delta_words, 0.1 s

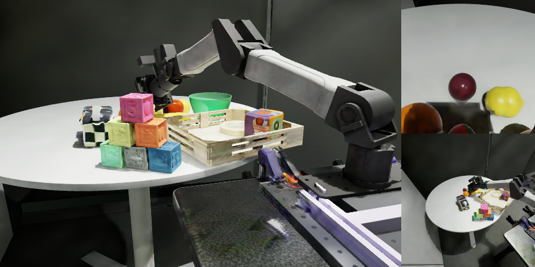R -172 235 1021, -57 47 67, 76 -1 65, 57. Camera 278, 0 29 96, 100 0 0

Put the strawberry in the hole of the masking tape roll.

R down 13 near 4 tipnear 2 tipright 1 open 1
